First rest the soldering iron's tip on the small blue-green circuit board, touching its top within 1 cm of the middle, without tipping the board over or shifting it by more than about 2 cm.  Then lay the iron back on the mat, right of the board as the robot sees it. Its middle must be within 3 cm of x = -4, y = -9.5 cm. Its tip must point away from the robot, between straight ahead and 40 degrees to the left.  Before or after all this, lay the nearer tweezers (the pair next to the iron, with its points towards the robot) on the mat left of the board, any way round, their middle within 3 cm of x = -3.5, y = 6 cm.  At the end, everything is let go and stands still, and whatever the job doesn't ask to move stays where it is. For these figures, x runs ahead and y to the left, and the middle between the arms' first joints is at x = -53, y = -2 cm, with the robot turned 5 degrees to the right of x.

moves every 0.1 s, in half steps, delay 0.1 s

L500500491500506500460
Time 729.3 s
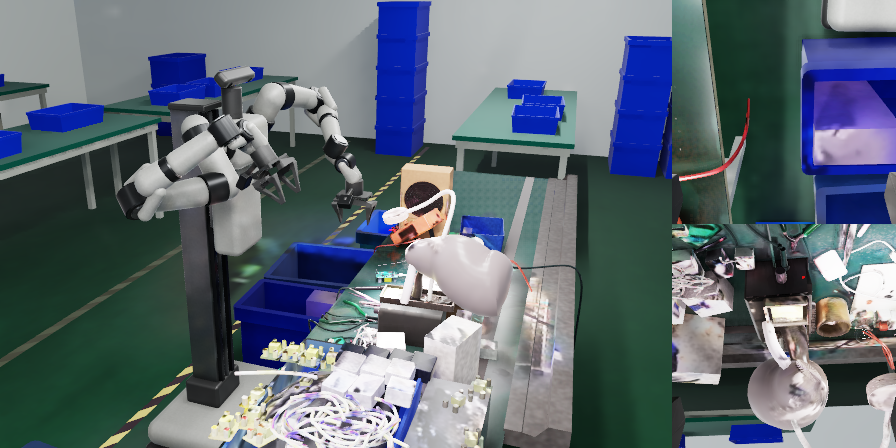C521 R473625631555582482535496593090e379624622 L516680731501600500406501534089e483593800

L500498478500512500460
L499496458501524497465
L498496443503534496485
L496494426503544496500e536490451
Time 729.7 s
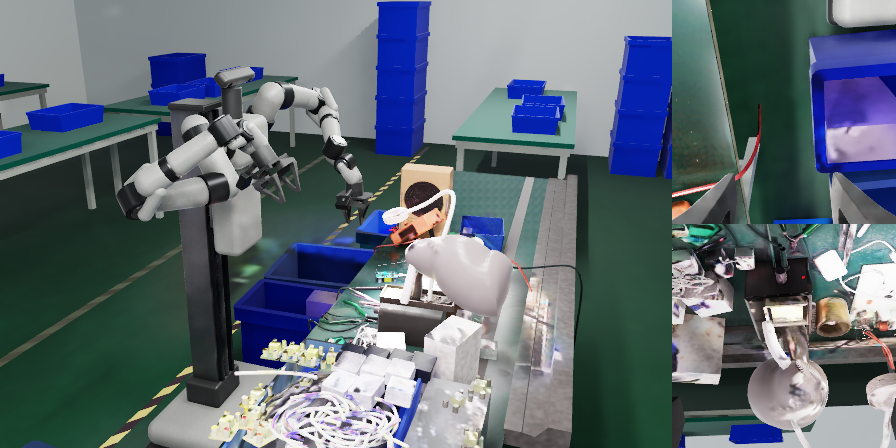C521 R473625631555582482535496593090e379624622 L516679726503600501410503543040e485593798

L498490416504550496500e540486442
L504484411504552494500
L503486409504552494500
L495494415504550496500
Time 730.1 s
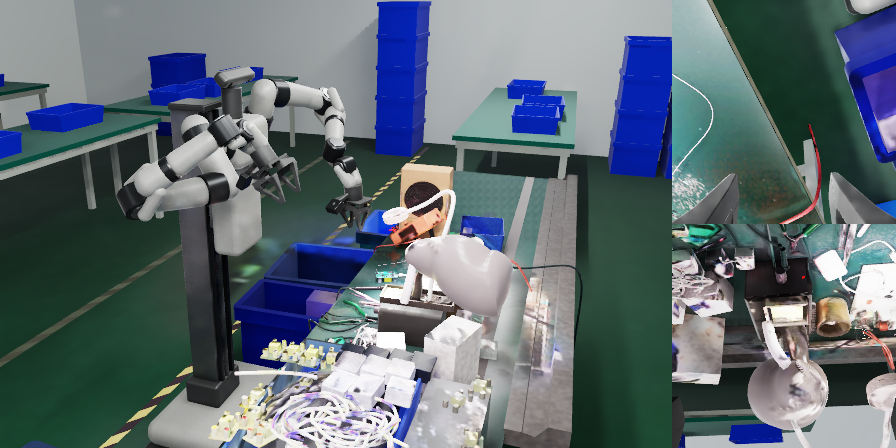C521 R473625631555582482535496593090e379624622 L516677711507600502429504571039e492592788

L493494416504552496500
L495492415504552496500
L497492414506550495500
L498490416506548495500
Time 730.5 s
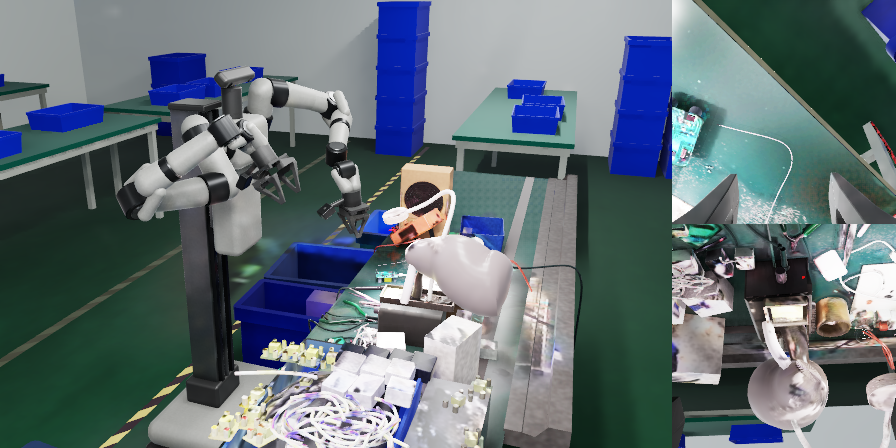C521 R473625631555582482535496593090e379624622 L515677695511599502458502591039e498593777

L499488418504546494500
L500490433502538495500
L500492446503532496500
L501492462503522496500
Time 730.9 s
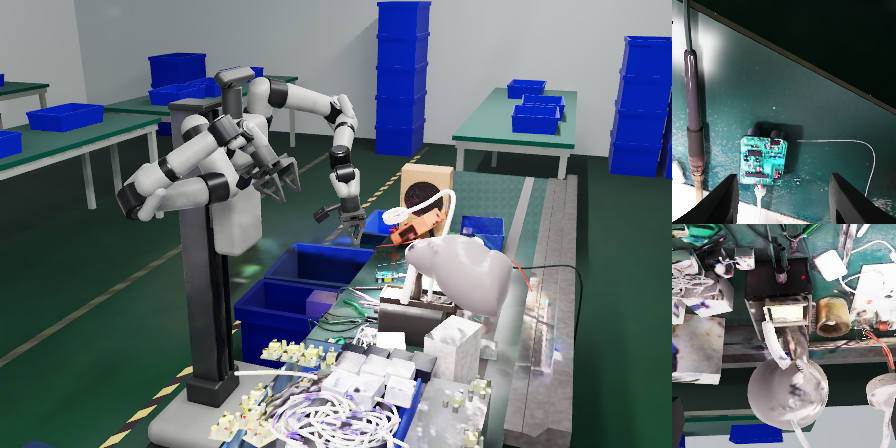C521 R473625631555582482535496593090e379624622 L515676681514599501487501599039e502595767

L501494470501516497500
L499496485502508499500
L503496492
L502496495
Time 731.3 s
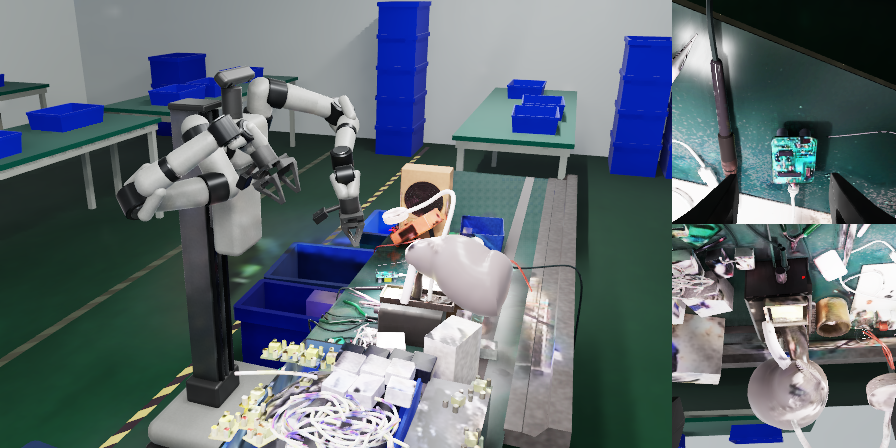C521 R473625631555582482535496593090e379624622 L515676677515599501495500600039e503595763

L503496496
L503496496
L503496496
L500498496
hold
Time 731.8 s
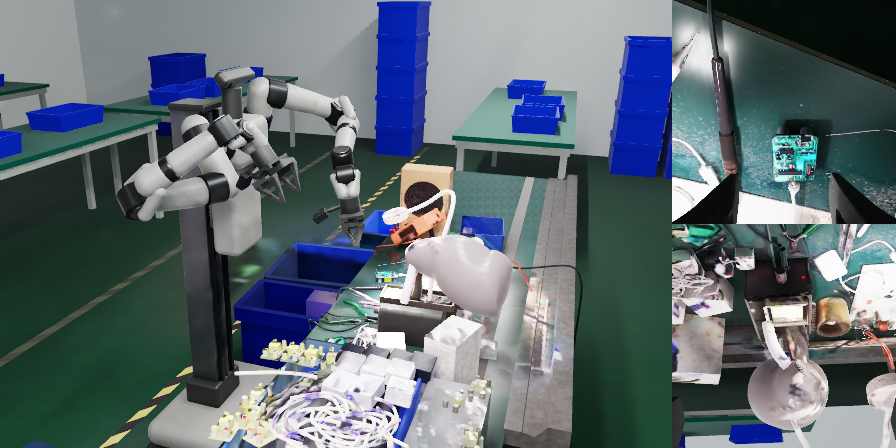C521 R473625631555582482535496593090e379624622 L515675677515599501495500600039e503595763

hold
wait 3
L509506495
L517514489499502498500
L536530477500502496500
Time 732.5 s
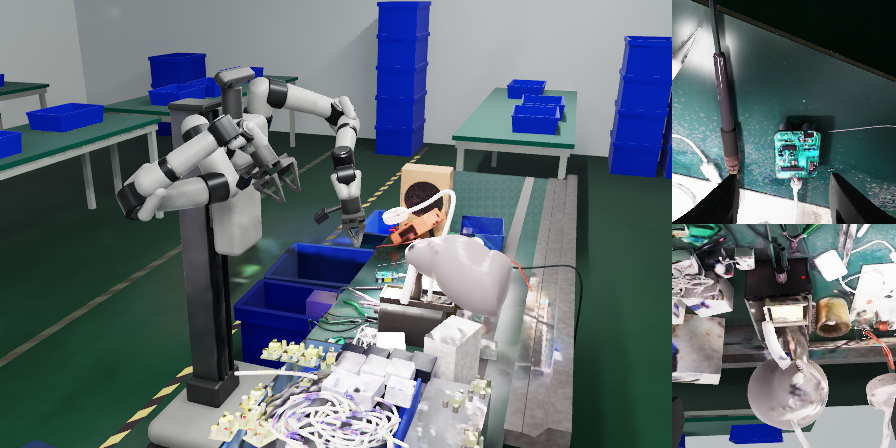C521 R473625631555582482535496593090e379624622 L517675676516599501495499600039e503596762

L545544469500502496500
L553552458497502495500
L554556452497504495500
L545550457497502495500
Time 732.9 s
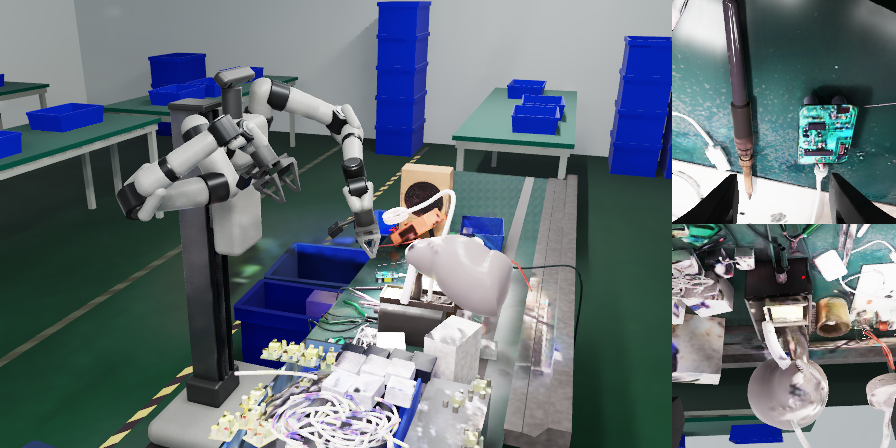C521 R473625631555582482535496593090e379624622 L528684671522598502496498600039e504602755

L536542464
L521528471497504499500
L516520478
L503510487
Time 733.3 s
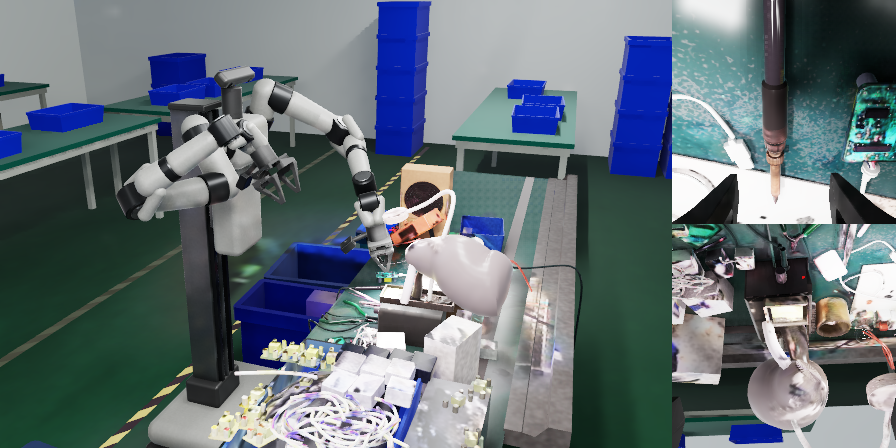C521 R473625631555582482535496593090e379624622 L537691665524597502496499600039e504608747

L498504492
L495502494
L495502494
L495502494
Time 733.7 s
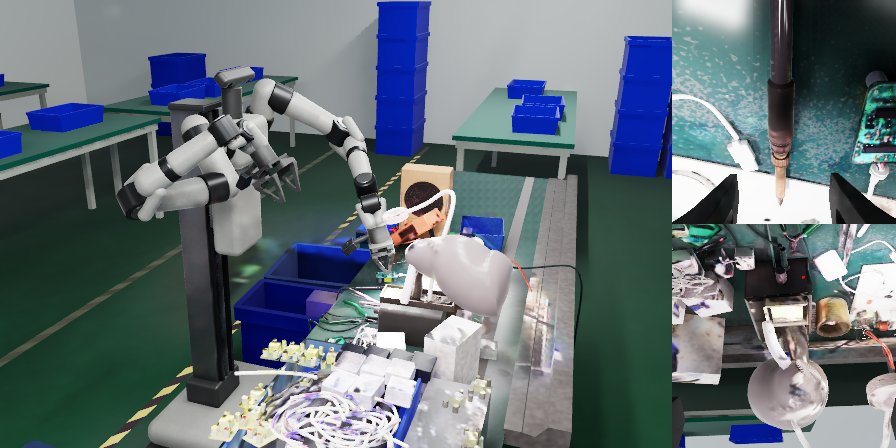C521 R473625631555582482535496593090e379624622 L537692665524597502496499600039e504608746

L496502496
L496500497
hold
hold
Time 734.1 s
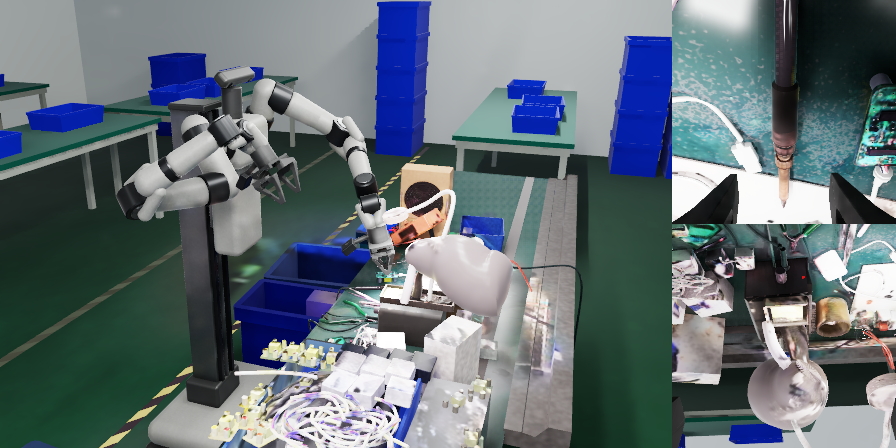C521 R473625631555582482535496593090e379624622 L537692664524597501497499600039e504609746

L500516500
L500530500
L501550502
L504562503
L500556504
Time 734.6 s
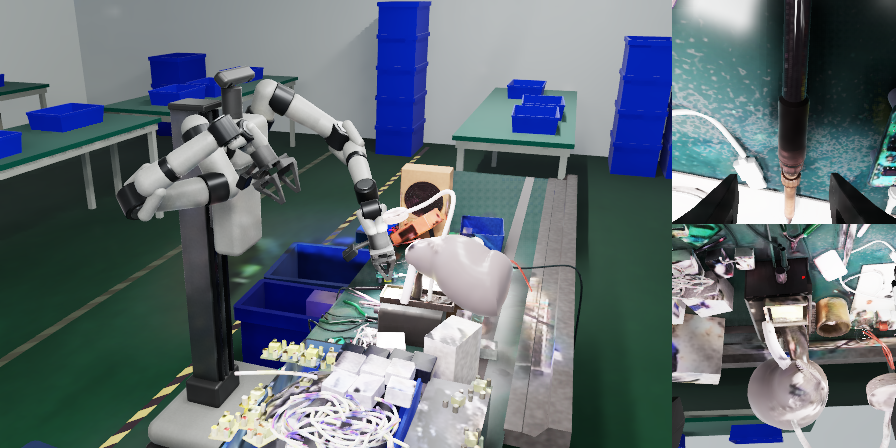C521 R473625631555582482535496593090e379624622 L538698663525597500497501600039e504612744

L499542503
L500524500
L502516499
L500508500
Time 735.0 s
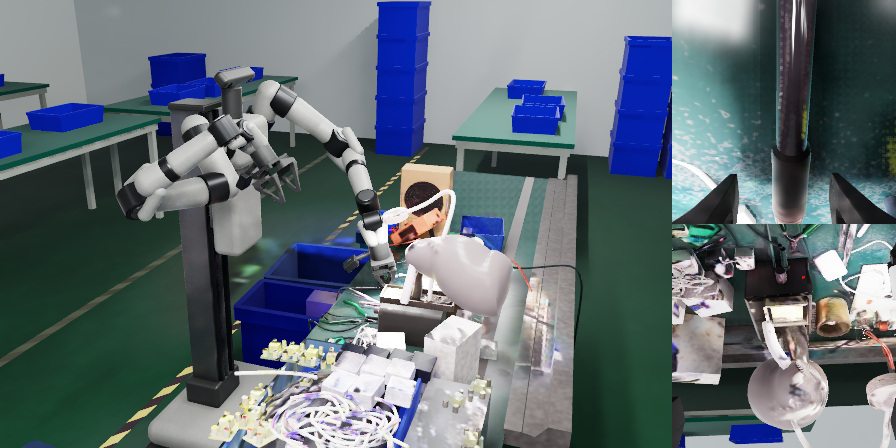C521 R473625631555582482535496593090e379624622 L539705664524597501497500600039e503616742

L499504503
hold
hold
L501502502501500497494
L501502502501500497494
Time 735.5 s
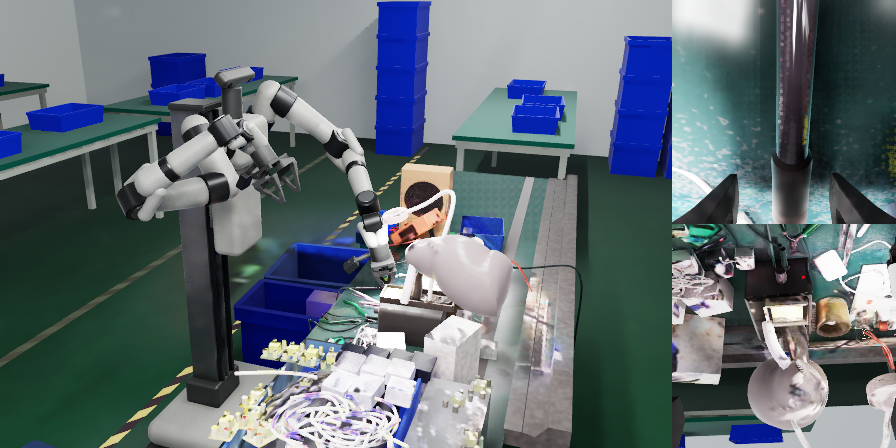C521 R473625631555582482535496593090e379624622 L539706664524597501497500600038e503616742

L499502503500500500488
L500500500500500500488
L499498498500500500488
L499498498500500500488
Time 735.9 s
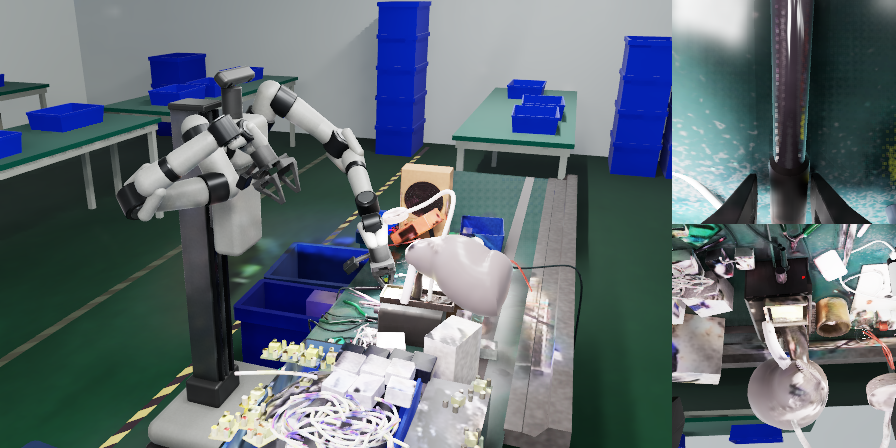C521 R473625631555582482535496593090e379624622 L539706664524597501497500600021e503616742

L500500500500500500489
L500500500500500500491
L500500500500500500495
L500500500500500500495
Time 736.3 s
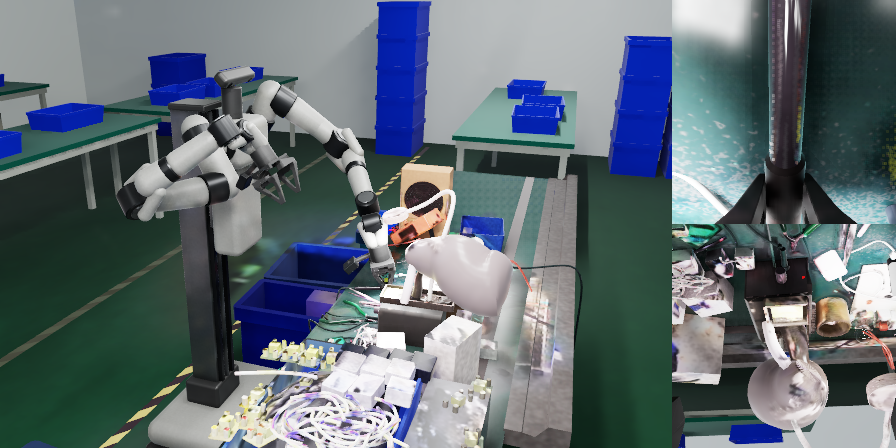C521 R473625631555582482535496593090e379624622 L539706664524597501497500600015e503616742

L504488503500500500495
L506474508500500500504
L501454511
L495444516
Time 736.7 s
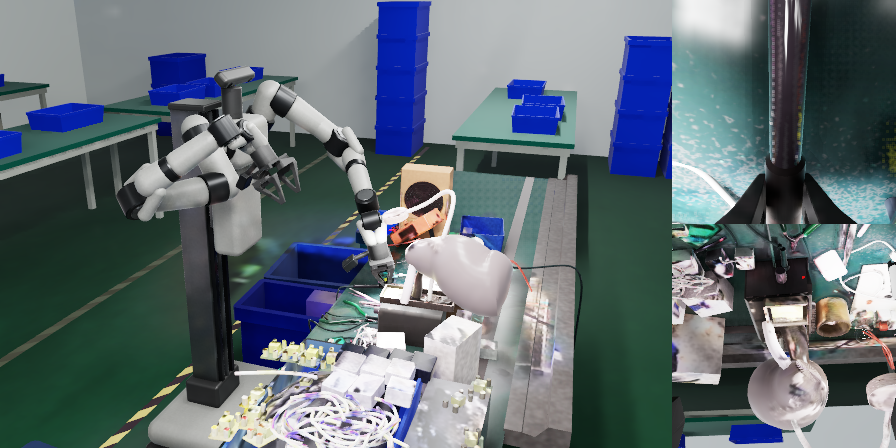C521 R473625631555582482535496593090e379624622 L538703664524597500498501600015e503615743

L474440515500496504500
L459444521501492511500
L441456530501484524500
L426462535497478535500
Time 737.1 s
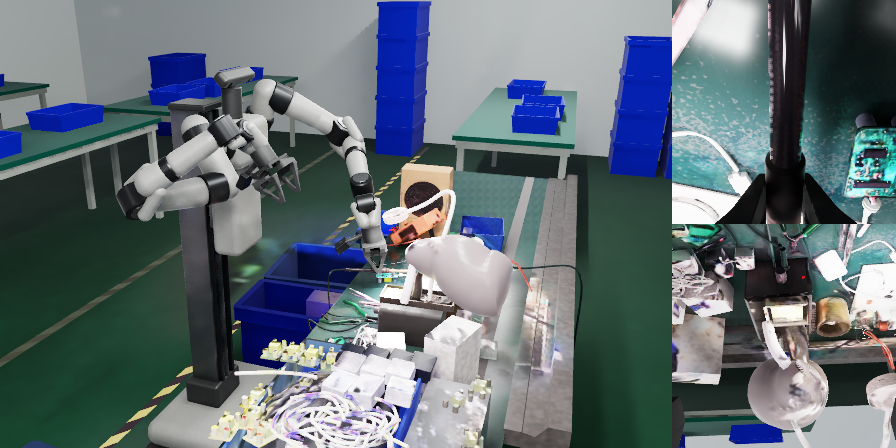C521 R473625631555582482535496593090e379624622 L529692666517599500495501600015e504608750

L429468533497478533500
L441472530497480529500
L460484523498484523500
L474490515500488518500
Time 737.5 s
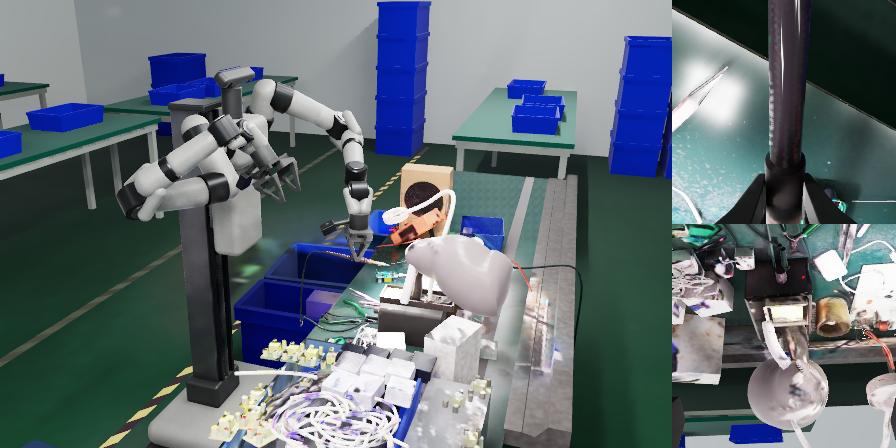C521 R473625631555582482535496593090e379624622 L515686671494600498483501598015e504606758

L487508513501492511500
L495516512499494507500
L506522508500496504500
L513526504
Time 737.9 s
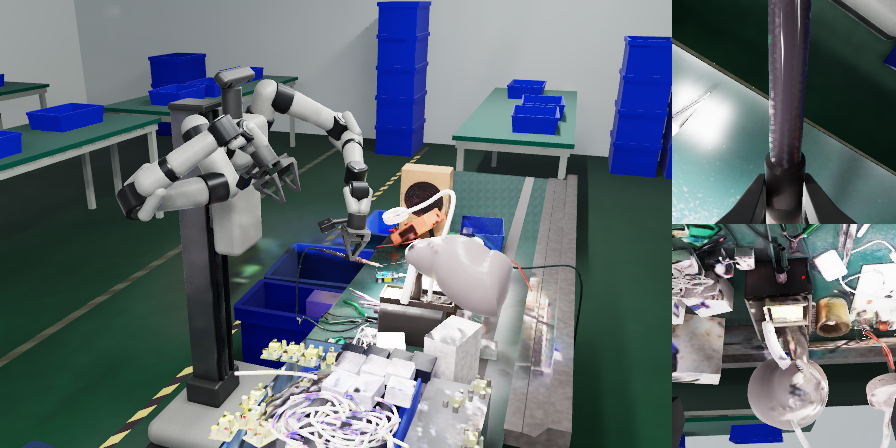C521 R473625631555582482535496593090e379624622 L512687674487599498478500598015e504607761

L514520502
L507512496
L506504495
L505502497
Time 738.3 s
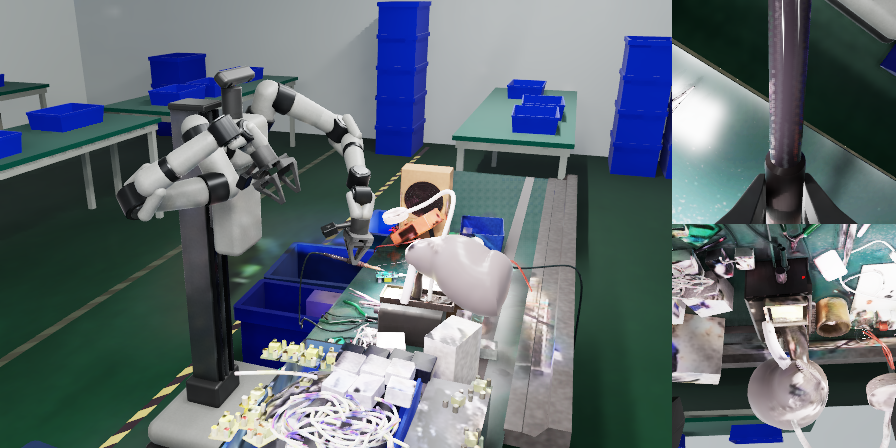C521 R473625631555582482535496593090e379624622 L513691675486599498476499597015e504609761

L505498497
L505498497
L505498497
L505498497
L504500498
hold
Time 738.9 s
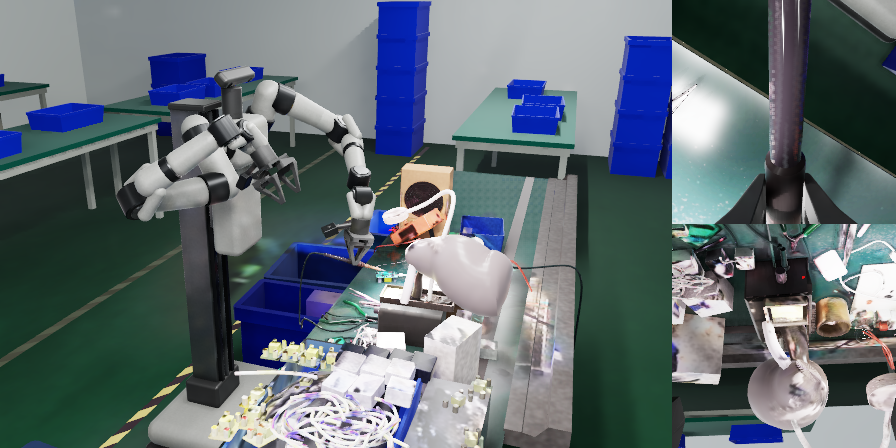C521 R473625631555582482535496593090e379624622 L514691675487599498476499597015e504609761

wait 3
L502506499
L502512499
L498514501
L496510500
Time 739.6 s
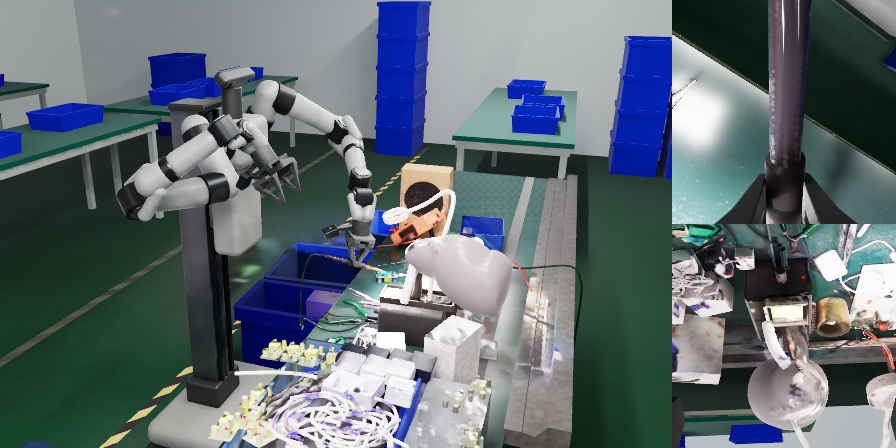C521 R473625631555582482535496593090e379624622 L515692675487599497476499597015e504610761

L496510500
L496512500
L496512502
L496512500
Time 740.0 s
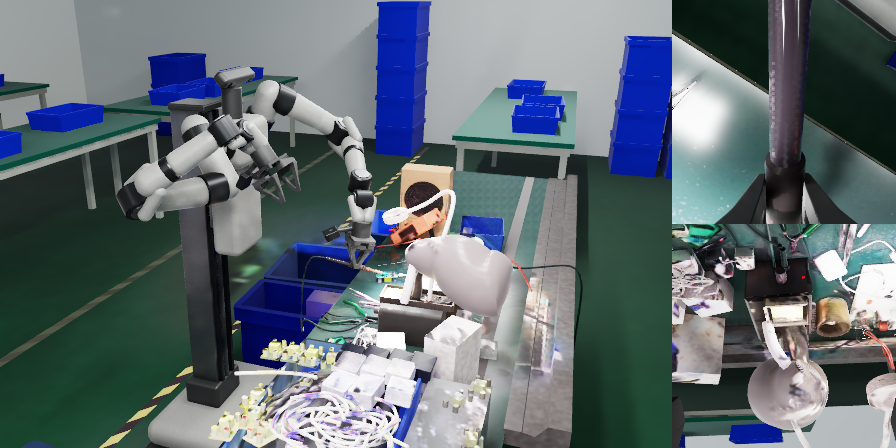C521 R473625631555582482535496593090e379624622 L515694675487599497476500597015e504611760

L496512502
L495510503
L496506504
L496506504
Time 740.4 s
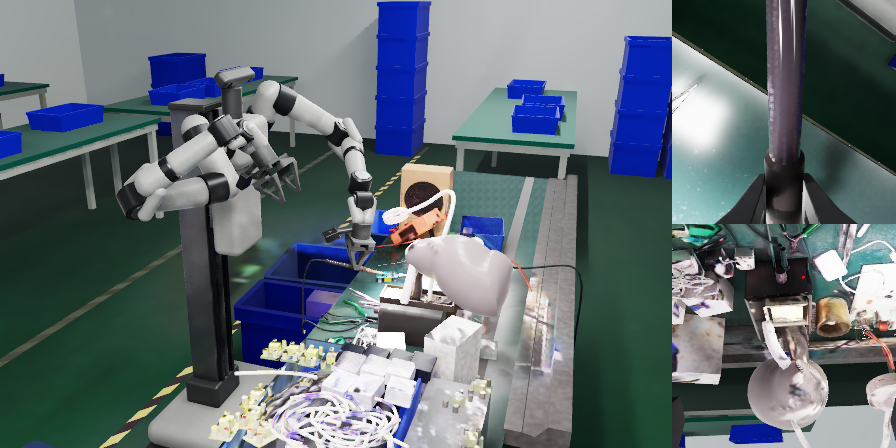C521 R473625631555582482535496593090e379624622 L515694674487599497476500597015e504612760

L496506504
L496506504
L497504504
L497504504
L499502503
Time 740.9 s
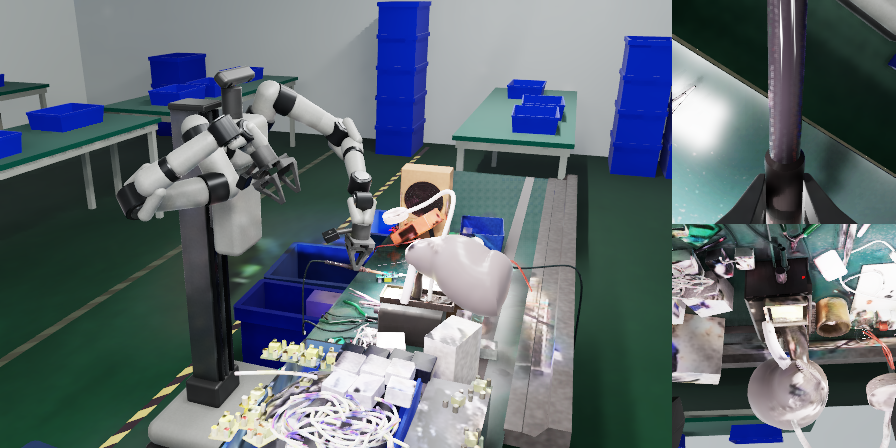C521 R473625631555582482535496593090e379624622 L515695674487599497476500597015e504612760

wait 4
L503490501
L507478501
L513470495501502497500
L524468490499506494500
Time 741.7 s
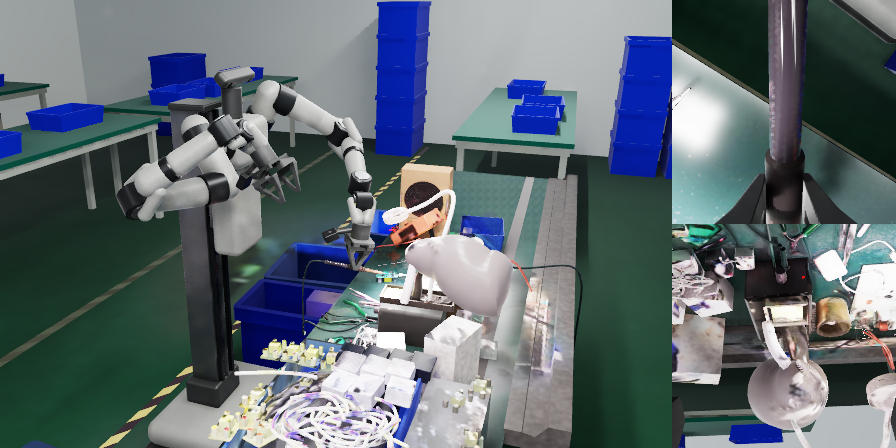C521 R473625631555582482535496593090e379624622 L514695675486599497476499597015e504612760

L535472480497512486500
L543484478501516479500
L552494469501520475500
L559500461501524470500
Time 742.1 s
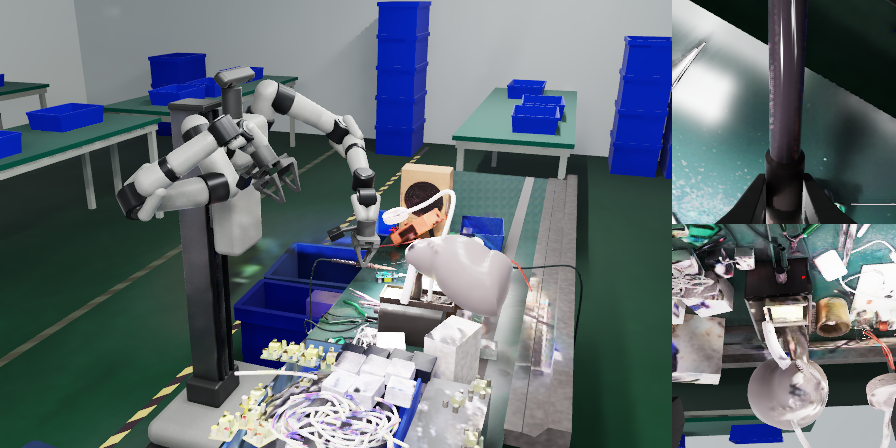C521 R473625631555582482535496593090e379624622 L522692673496600499484500599015e504609757

L557506462501524470500
L546508463501524475500
L536518469500518482500
L533524472499512485500
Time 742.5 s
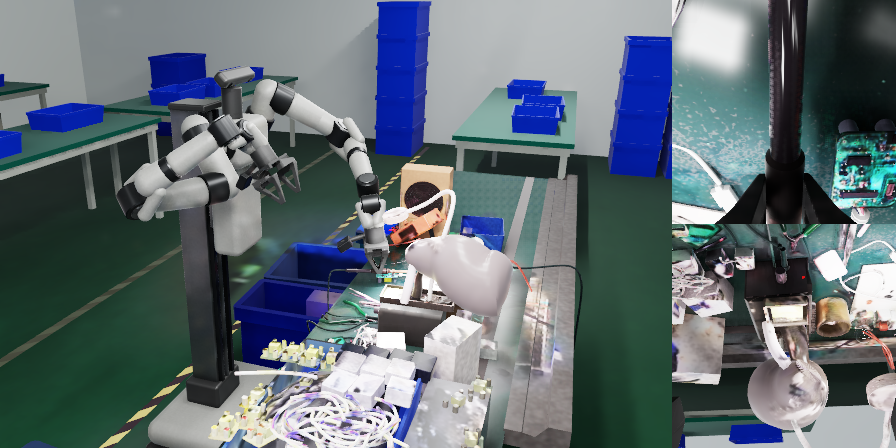C521 R473625631555582482535496593090e379624622 L533695667515599501500499600015e504611749

L521534480498508492500
L509544487
L504536491
L503524492
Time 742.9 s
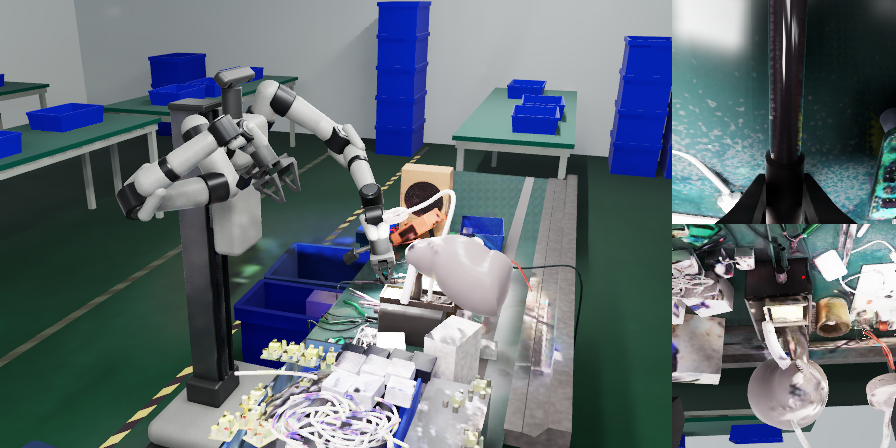C521 R473625631555582482535496593090e379624622 L538703666520598501503499600015e504614744

L501510488
L502506490
L500500491
L500498491
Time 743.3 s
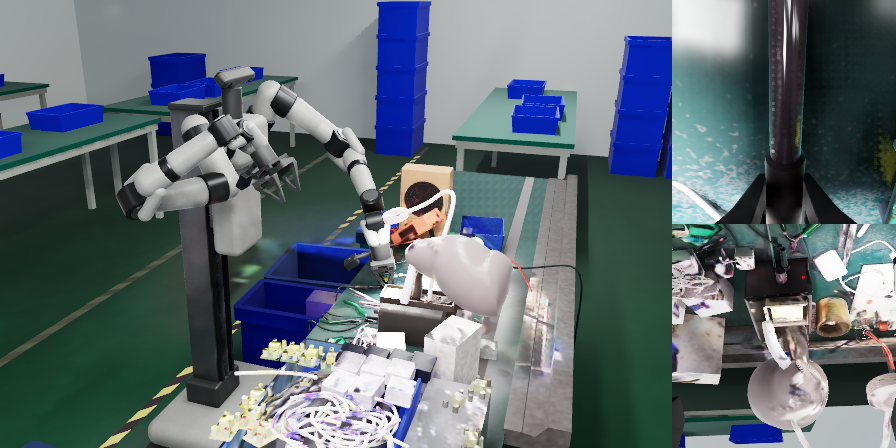C521 R473625631555582482535496593090e379624622 L538706665520598501504498600015e503616742

L501498493
L501498493
L500498491
L500498491
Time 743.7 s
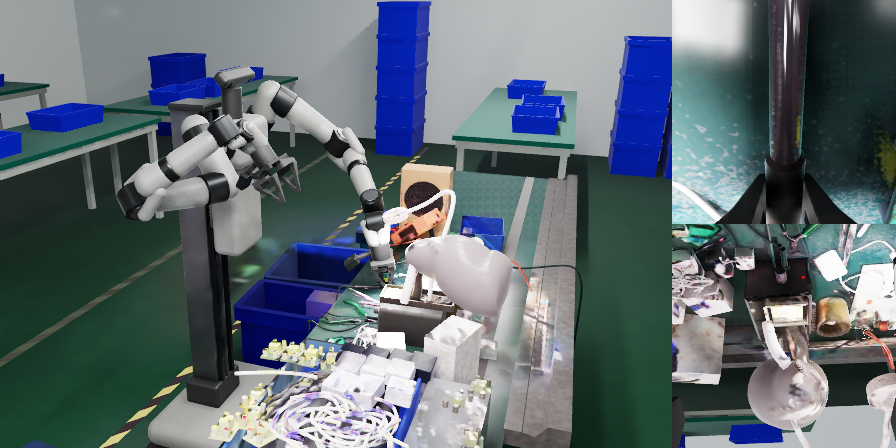C521 R473625631555582482535496593090e379624622 L538706665520598501504498600015e503616742

L501498493
L501498493
L501498493
L499498494
L501498493
L501498493
L499498494
L501496493498500501527
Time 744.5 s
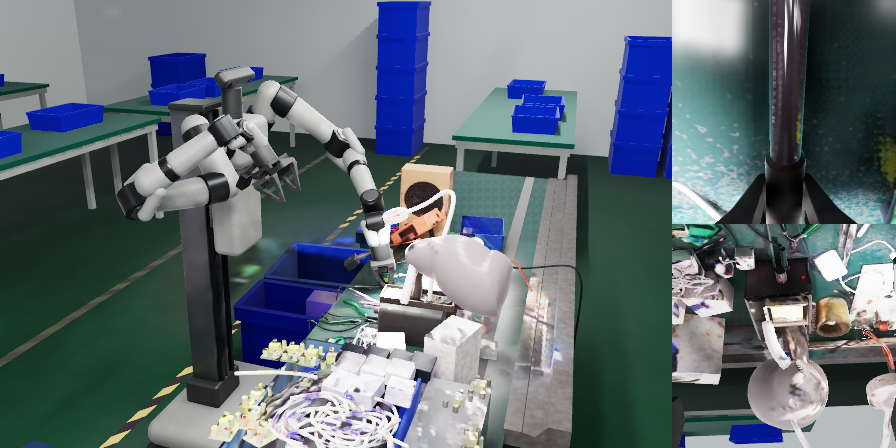C521 R473625631555582482535496593090e379624622 L538706665520598501504498600015e503616742

L501496493498500501527
L499496494498500501519
L500496496
L501496497
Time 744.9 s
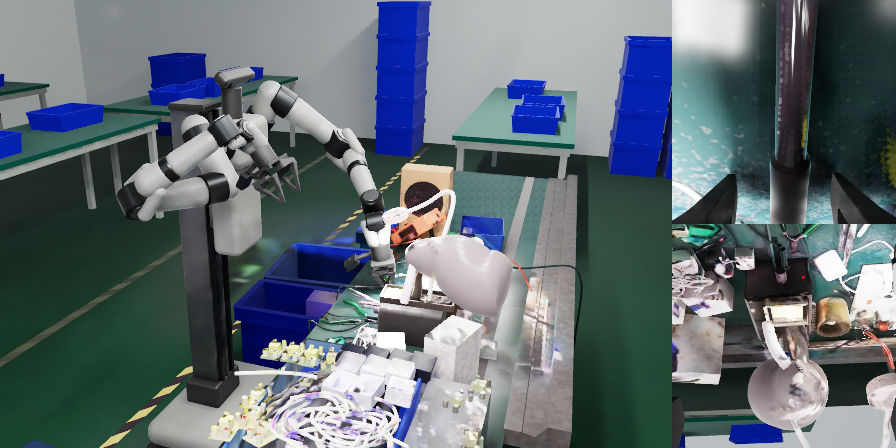C521 R473625631555582482535496593090e379624622 L538706665520598500504499600041e503616742

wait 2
L504486503
L507474505
L500454504
L495444507
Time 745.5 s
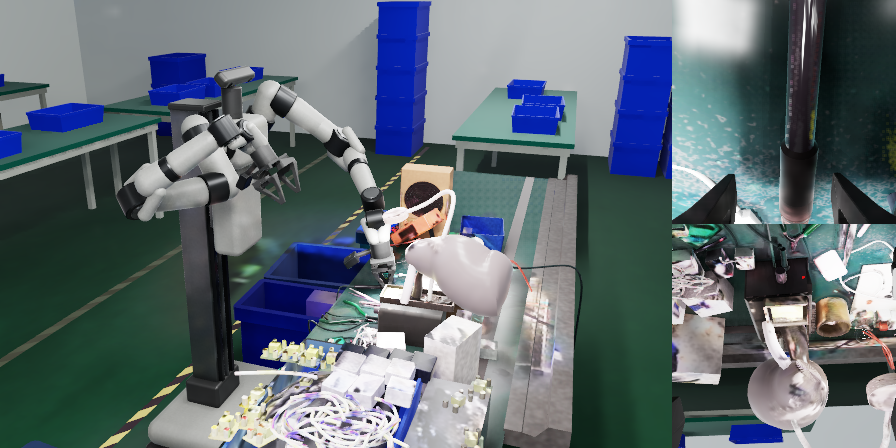C521 R473625631555582482535496593090e379624622 L538703664519598499505500600041e504615743

L483448497501504497500
L477458494501506497500
L475476495503518496500
L475486495503528496500
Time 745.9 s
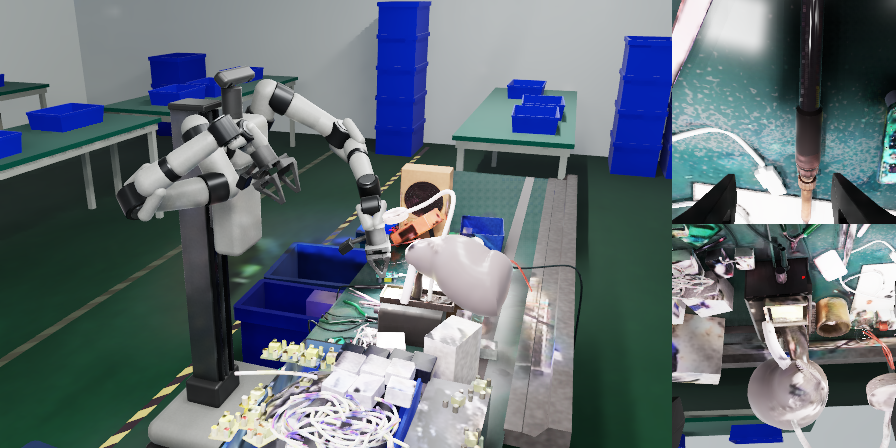C521 R473625631555582482535496593090e379624622 L534693662520598497510501599041e504610746

L467492488502538495500
L459492476499544494500
L459494476500542496500
L461492475498540496500
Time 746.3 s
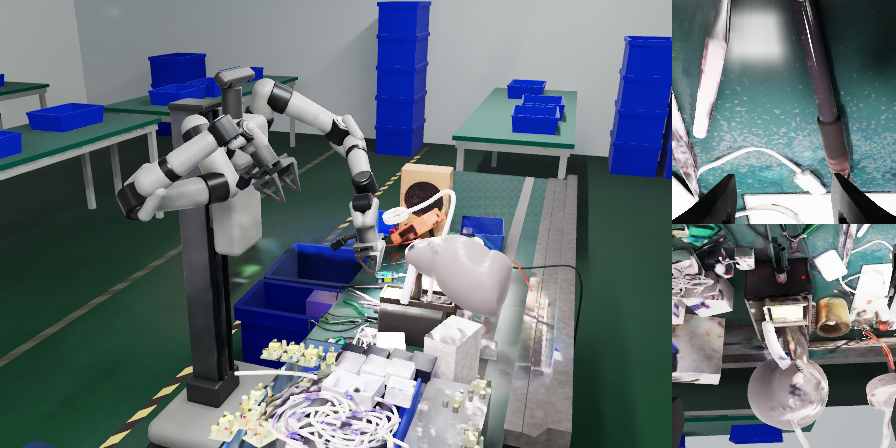C521 R473625631555582482535496593090e379624622 L527691659521597492536500593041e504607745

L470494480498534496500
L475500486500528496500
L482504491501522497500
L487506493501518497500
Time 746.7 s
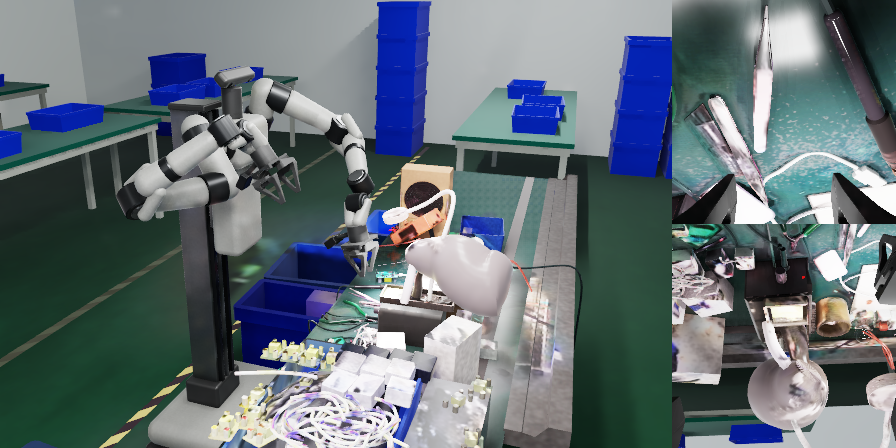C521 R473625631555582482535496593090e379624622 L521690655520597485556501583041e504606742

L495514494501512497500
L495522494501508497500
L496528496
L496534497
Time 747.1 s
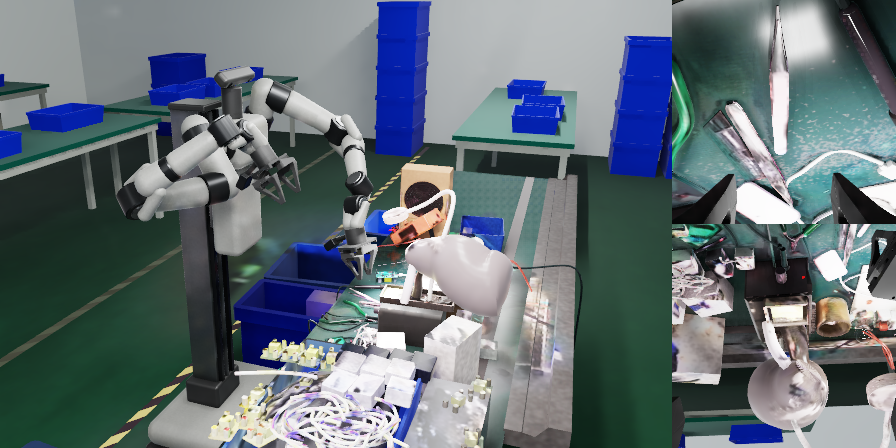C521 R473625631555582482535496593090e379624622 L520692652521596483562500578041e504606740

L501524502
L497512504
L496504502
L497504504
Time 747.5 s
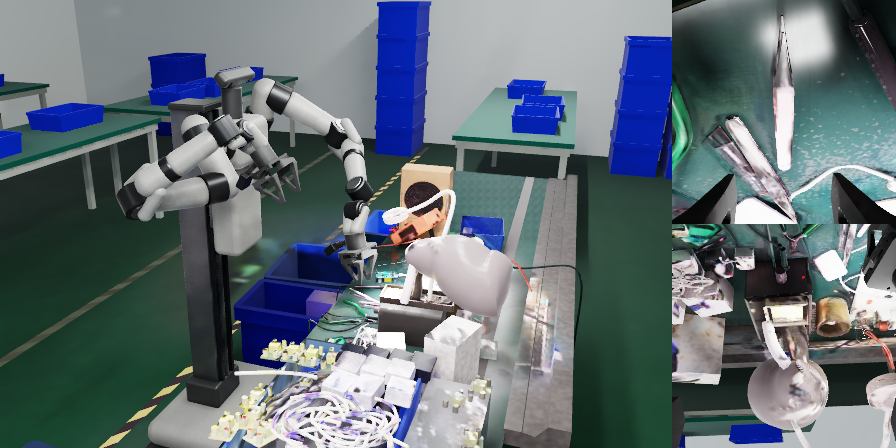C521 R473625631555582482535496593090e379624622 L520695652521596483562500578041e503608739

L497504504
L497504504
L499504503
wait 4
L502512499500500500494
L503524496500500500494
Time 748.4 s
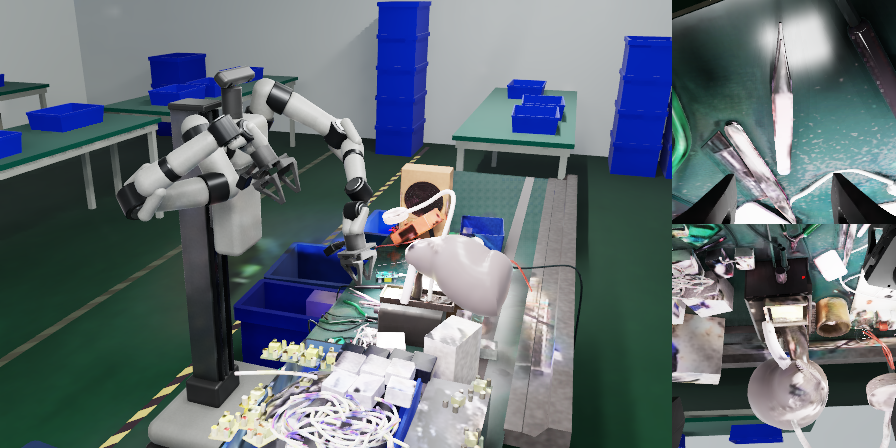C521 R473625631555582482535496593090e379624622 L520695652521596484563500578040e503609739

L503538496501500502488
L504544496501500502490
L502538495501500502494
L500528496
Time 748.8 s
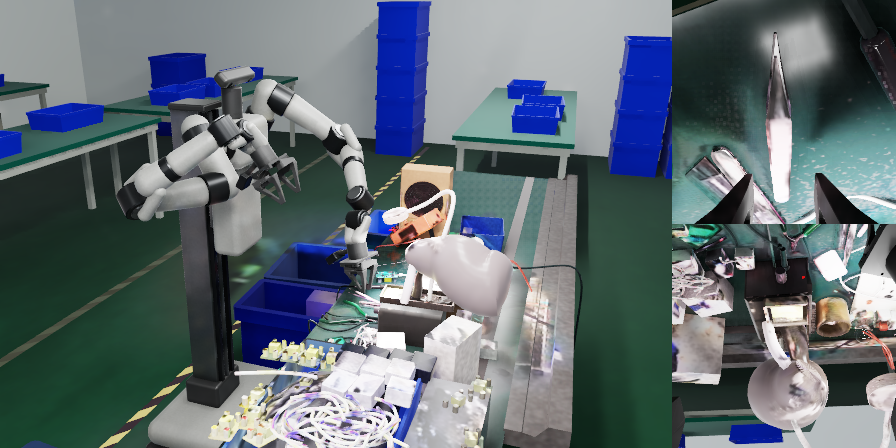C521 R473625631555582482535496593090e379624622 L522702652521596484563499578026e502612736

L500518496
L501514497
L499506498
hold
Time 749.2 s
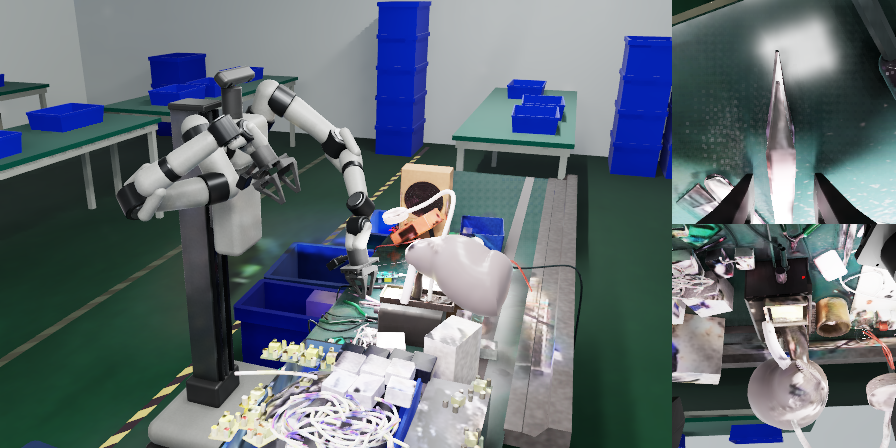C521 R473625631555582482535496593090e379624622 L522706651520597484563500578026e502615734

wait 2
L500500500500500500495
L500500500500500500495
L500500500500500500490
L500500500500500500490
